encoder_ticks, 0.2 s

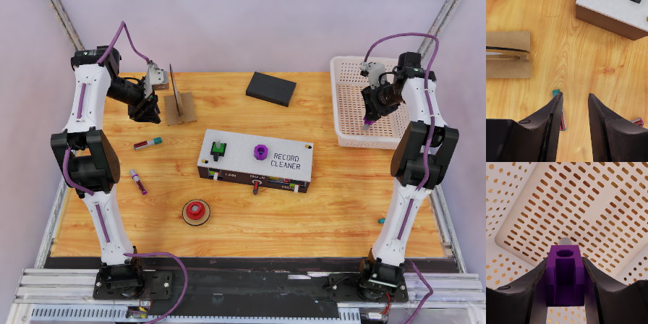R joints -13 132 118 -53 -21 -41, 515 -382 92, 43 26 -86, 53 -84 1, 30. L joints 7 123 122 -85 44 84, 431 265 187, 14 -69 -72, -98 -20 1, 27. Camera -171 17 974, 50 1 -87, 1 -100 0
1904,3545,3389,1444,1812,1581,30,2128,3444,3431,1084,2552,3001,27

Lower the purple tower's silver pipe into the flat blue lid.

1923,3493,3411,1370,1808,1570,0,2128,3444,3431,1084,2552,3001,28
